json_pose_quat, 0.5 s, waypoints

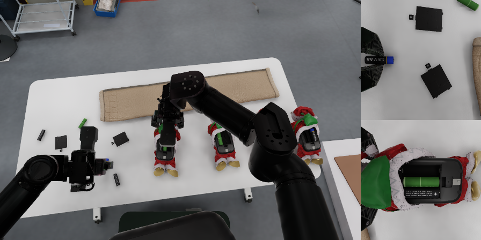R 508 26 61, 6 8 -99, 5 100 8, 60. L 367 266 19, 27 0 -96, -1 -100 0, 13. Camera 152 -10 922, 41 -2 -91, -1 -100 1
{"right": {"position": [0.508, 0.026, 0.061], "rotation": [0.028, 0.024, 0.998, 0.042], "gripper": 0.060}, "left": {"position": [0.367, 0.266, 0.019], "rotation": [0.000, 0.991, -0.007, 0.135], "gripper": 0.013}}

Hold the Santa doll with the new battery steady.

{"right": {"position": [0.508, 0.027, 0.061], "gripper": 0.059}, "left": {"position": [0.369, 0.268, 0.034], "rotation": [-0.001, 0.991, -0.007, 0.137], "gripper": 0.000}}
